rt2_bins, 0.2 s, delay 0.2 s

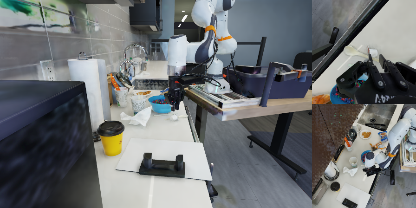R 455 375 72, -1 2 -100, 91 42 0, 26. Camera 750 1113 380, -24 -91 -34, -97 25 1

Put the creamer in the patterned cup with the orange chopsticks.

0 128 128 128 128 128 128 180
